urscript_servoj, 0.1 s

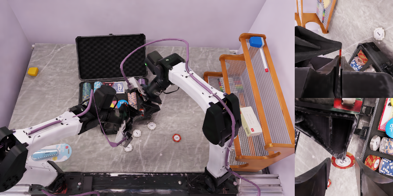R joints 34 111 100 -76 -44 -70, 251 -25 167, -34 59 -73, 93 32 -18, 39. L joints -42 78 44 -5 40 99, 234 -11 165, 4 -88 -47, -31 43 -85, 3. Camera -166 1 953, 52 -5 -86, -1 -100 5
servoj([0.5924, 1.9309, 1.7484, -1.3345, -0.7593, -1.2261]) # right
rq_move(140) # right
servoj([-0.7265, 1.3628, 0.7730, -0.0791, 0.6905, 1.7344]) # left
rq_move(247) # left

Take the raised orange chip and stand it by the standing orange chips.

rq_move(96) # right
servoj([-0.7178, 1.3584, 0.7710, -0.0708, 0.6986, 1.7412]) # left
rq_move(255) # left
